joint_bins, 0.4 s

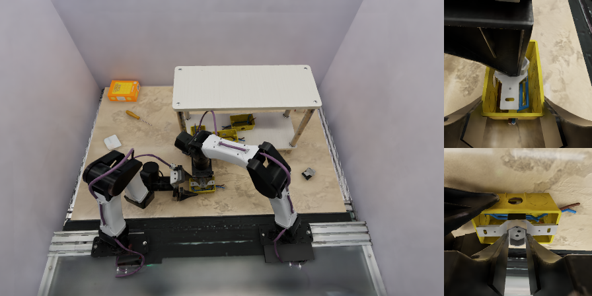R joints 52 116 90 -61 2 50, 216 0 68, 5 1 -100, 2 -100 -1, 23. L joints -29 113 17 75 57 17, 208 34 31, 5 -98 -19, -100 -5 1, 60. Camera -166 -26 983, 50 -6 -87, -7 -100 3

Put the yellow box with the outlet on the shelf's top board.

128 129 128 128 128 128 131 128 128 128 128 128 128 56
